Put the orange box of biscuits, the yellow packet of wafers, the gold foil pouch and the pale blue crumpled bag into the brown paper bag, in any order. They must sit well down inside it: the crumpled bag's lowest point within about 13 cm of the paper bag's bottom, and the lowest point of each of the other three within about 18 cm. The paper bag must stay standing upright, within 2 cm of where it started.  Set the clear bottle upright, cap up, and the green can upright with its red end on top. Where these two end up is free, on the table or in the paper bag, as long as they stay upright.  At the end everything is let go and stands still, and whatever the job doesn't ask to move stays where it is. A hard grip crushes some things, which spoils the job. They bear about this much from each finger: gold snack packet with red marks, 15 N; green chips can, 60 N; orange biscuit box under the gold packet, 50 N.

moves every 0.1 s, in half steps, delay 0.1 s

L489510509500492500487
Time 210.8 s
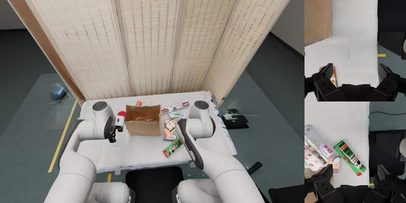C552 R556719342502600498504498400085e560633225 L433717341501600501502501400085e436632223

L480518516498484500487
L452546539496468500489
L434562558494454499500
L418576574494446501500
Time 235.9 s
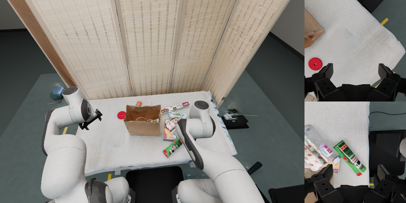C552 R556720342501600498503498400085e560632228 L398704353501600499432500427085e440626242

R501552570490530515500
R500570597486544521500
R500584619480552522500
R500586621478552522500
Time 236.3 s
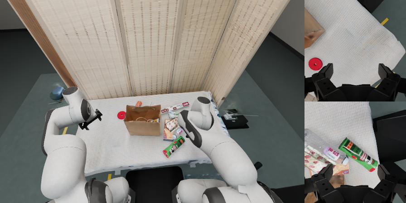C552 R556731356489599492478489403085e560626250 L398704353501600499431500427085e440626242

R496580618476552522500
R498580618474552522500
R500582621470550519500
R498580620466550519500
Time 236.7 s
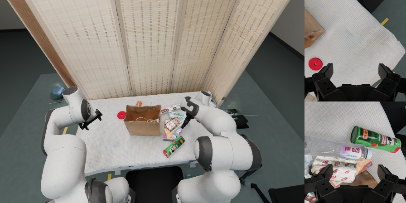C552 R556750380469593482446467422085e562630289 L398704353501600499432500427085e440626242

R498576616464546517500
R501572611464542515500
R500550580475528510500
R499528554485516507500
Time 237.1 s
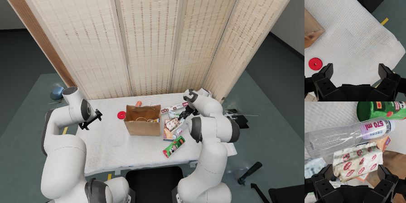C552 R557767402453584473430445454085e566648318 L398704353501600499431500427085e440626242

R498504520494508503500
R497496506
hold
hold
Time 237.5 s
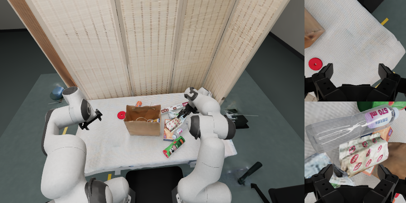C552 R556768407449581472429442460085e568657325 L398704353501600499431500427085e440626242

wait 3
R496514500493500511500
R494528497488500521500
R486546497483498530500
R479550492481498534500
R459532486488498523500
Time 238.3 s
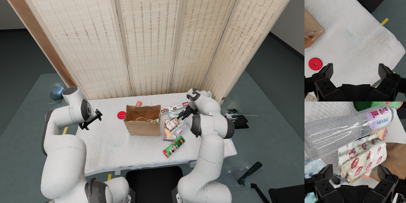C552 R554775405437569464440428466085e571663329 L398704353501600499431500427085e440626242

R455522484495500510500
R454506477500500502463
R458504476498500504463
R485494488500500502466
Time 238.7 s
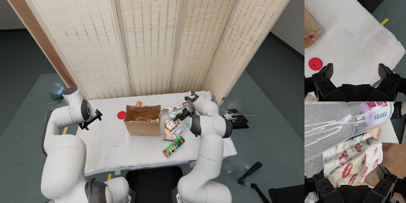C552 R545779401432562461446421470077e572667332 L398704353501600499431500427085e440626242

R500476498500500502475
R507462507500500500485
R506462501500500500494
R506476501
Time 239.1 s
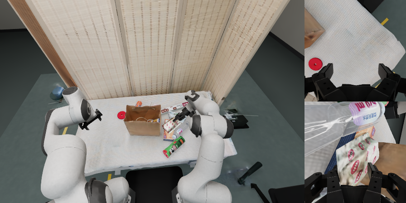C552 R544774400431561461447421470048e572664330 L398704353501600499431500427085e440626242

R506476499
R504486498498500500477
R502496498498500500477
R502504500500498500481
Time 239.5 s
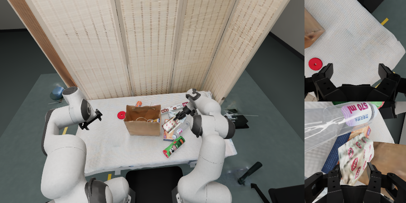C552 R545770400430561461447420470036e572662329 L398704353501600499431500427085e440626242

R500502500500498500490
hold
hold
hold
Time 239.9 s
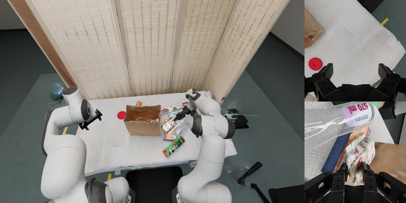C552 R545770400431561461447420470026e572662329 L398704353501600499431500427085e440626242

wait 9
R500488500
R498476500
R498468498
R498468498
R498484496
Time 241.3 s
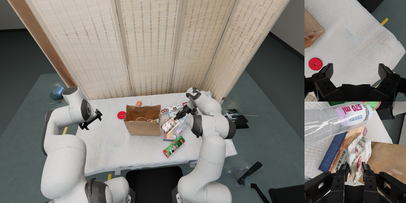C552 R545765401431561461447420470026e572661328 L398704353501600499431500427085e440626242

R498496498
hold
hold
hold
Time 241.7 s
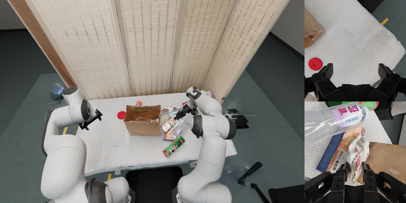C552 R544764400431560461447420470026e572660327 L398704353501600499431500427085e440626242

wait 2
R502508500500500500508
R506518503500500500508
R507528507500500500516
R509532509500500500510
R509530509500500500508
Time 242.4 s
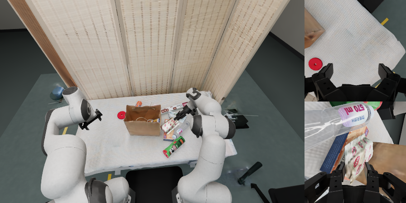C552 R545768401431561461447421470040e572662329 L398704353501600499431500427085e440626242

R509530507
R508528505500500500510
R506526505500500500510
R507520507500500500511
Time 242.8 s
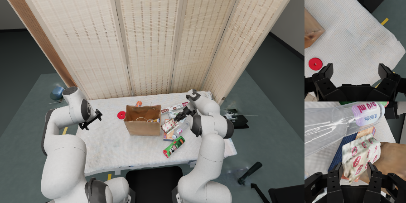C552 R547774402431561461447421470050e573666331 L398704353501600499431500427085e440626242

R513516509
R521508512
R525500513
R532480517
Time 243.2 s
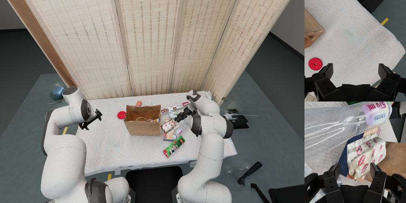C552 R550777404431561461447421470058e574669332 L398704353501600499431500427085e440626242

R536466518
R534464517
R529470515
R513488507
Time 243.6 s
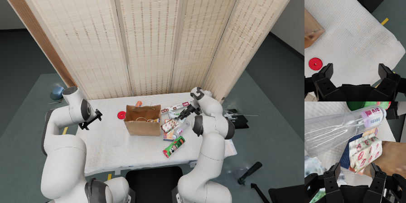C552 R556770407431561462447421470058e577670332 L398704353501600499431500427085e440626242

R504498502
hold
hold
hold
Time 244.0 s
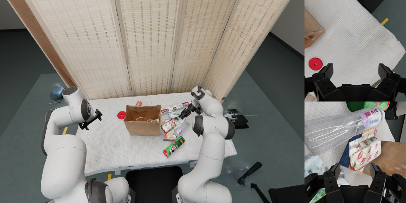C552 R557770407431561461447421470058e577671333 L398704353501600499431500427085e440626242

hold
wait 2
R501498492512494499511
R499498486524488498511
R495492467547474493508
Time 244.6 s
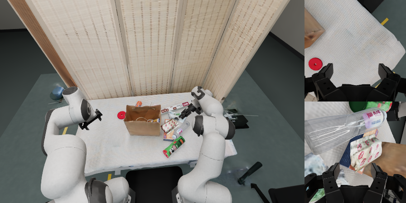C552 R558770407432563462448422464064e576668331 L398704353501600499431500427085e440626242

R491490453565460490500
R488490441572450485500
R490492439572448485500
R496496443568444481500
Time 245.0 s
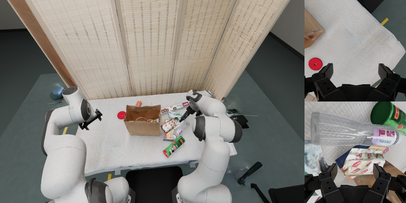C552 R556767399447582477463453420068e570648317 L398704353501600499431500427085e440626242

R496494441565442476500
R494490441559438472500
R492490443557436470500
R498492443552434463500
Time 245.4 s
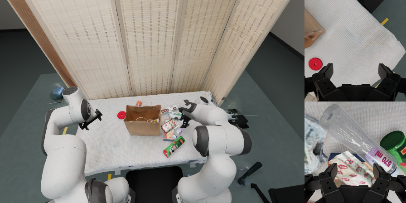C552 R555765388468595499502499400068e563633297 L398704353501600499431500427085e440626242

R498492443548434459500
R495490445541436456500
R497490447537440455500
R504494462525458466500
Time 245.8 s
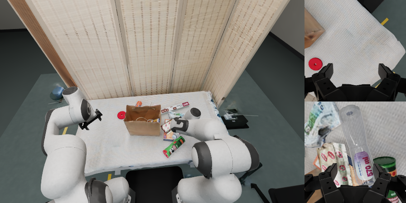C552 R553763377492597521553522418068e558627281 L398704353501600499431500427085e440626242

R503496474514474477500
R507496493505488490500
R504496498
hold
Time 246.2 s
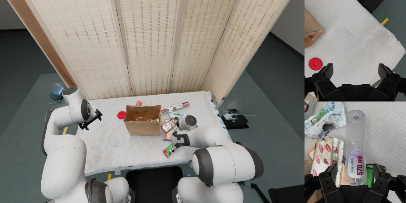C552 R554762373501595530569521431068e557626275 L398704353501600499431500427085e440626242

hold
hold
hold
hold
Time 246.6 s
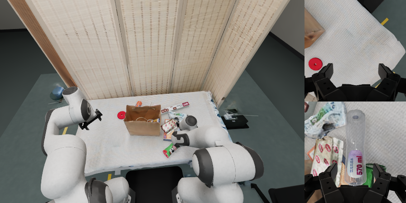C552 R554762373501595530569521431068e557626275 L398704353501600499431500427085e440626242

hold
hold
R499518506
R499538512
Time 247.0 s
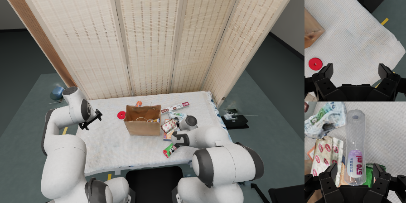C552 R554762373501595530569521431068e558627278 L398704353501600499431500427085e440626242

R500564522
R501576528
R502560524
R500544518
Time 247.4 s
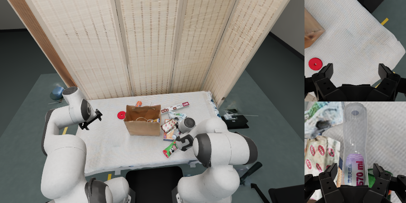C552 R554774376500595530569521431068e561630290 L398704353501600499431500427085e440626242

R497526514
R499528510
R503520508500500500460
R501508506500500500460
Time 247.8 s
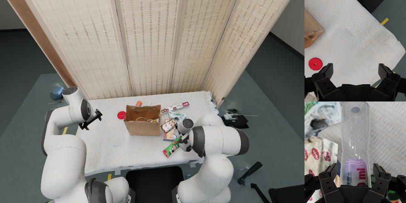C552 R554780378501595530569521431067e560634299 L398704353501600499431500427085e440626242

R500498502500502498460
R500500498500502498460
R500500498500500500460e506500501
R500500500500500500460e512502501
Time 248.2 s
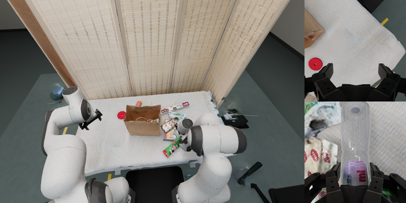C552 R553781378501595530569521431051e559634300 L398704353501600499431500427085e440626242

R504500502500500500460
hold
R494502499
hold
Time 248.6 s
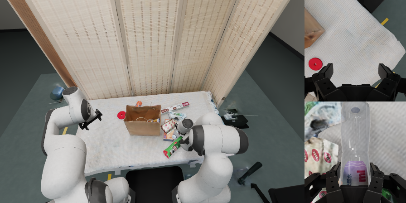C552 R553781379501595530569521431051e561634300 L398704353501600499431500427085e440626242

R504500500
R500500500
hold
R500478500
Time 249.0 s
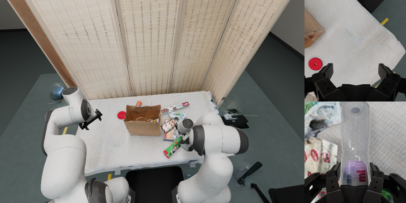C552 R554781378501595530569521431051e561634299 L398704353501600499431500427085e440626242

R500456500
R504438498
R501440494
R497470494
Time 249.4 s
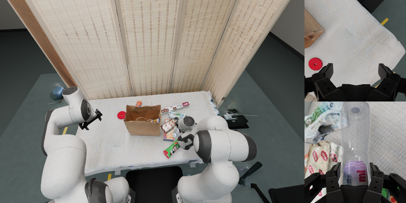C552 R554770379501595531569522431051e563630291 L398704353501600499431500427085e440626242

R500492496
R502506496
hold
hold
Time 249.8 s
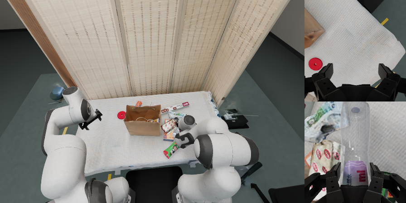C552 R554770379501595530569521431051e562629288 L398704353501600499431500427085e440626242

hold
hold
R489488487496506504490
R479478472493514505490
R450450439485526513490
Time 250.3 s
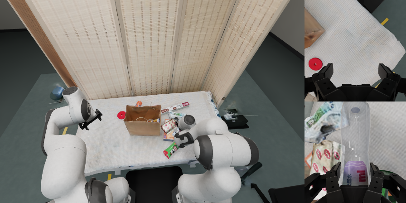C552 R553769377500596529566521428051e560628285 L398704353501600499431500427085e440626242

R430434417478538518490
R405422400471546525490e445486348
R386416396471546527490e461496345
R384434412473538529490
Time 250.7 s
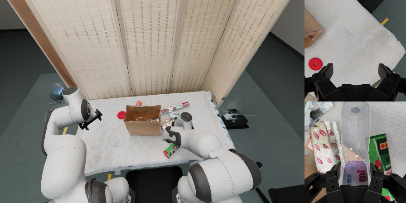C552 R538755362494599515541516410051e551625263 L398704353501600499431500427085e440626242

R389454429475534534490
R373466443476528540490
R362468448478522542490
R355484460479516548490
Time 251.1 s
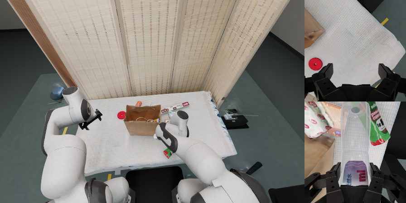C552 R512745347471596500516505401051e551626249 L398704353501600499431500427085e440626242

R354494471483512551490
R353508487488506555490
R352512495492504558490
R351520505496502560490
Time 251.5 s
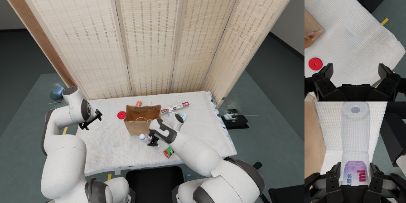C552 R478744341434575492508497400051e551626262 L398704353501600499431500427085e440626242

R356524512500500560490
R376534514501500552490
R402542512502502540490
R449550509502502520490
